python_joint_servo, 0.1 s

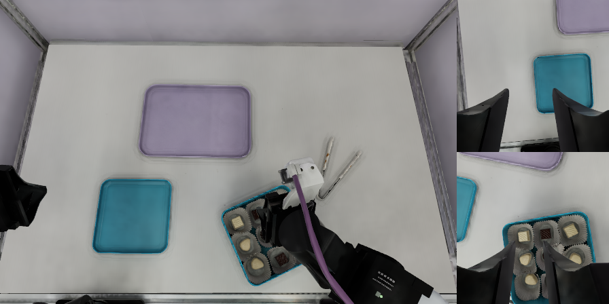R joints 53 67 53 -30 20 35, 222 -70 182, 69 35 -64, 27 -94 -23, 32. L joints 23 57 72 -60 21 19, 243 352 276, 75 -7 -66, -9 -100 1, 50. Camera 145 11 760, 32 0 -95, 0 -100 0
right.servo_j([0.928, 1.163, 0.925, -0.527, 0.354, 0.606])
right.gripper.move(0.032)
left.servo_j([0.408, 0.991, 1.251, -1.042, 0.361, 0.333])
left.gripper.move(0.050)

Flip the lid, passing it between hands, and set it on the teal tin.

right.servo_j([0.944, 1.300, 1.087, -0.652, 0.312, 0.690])
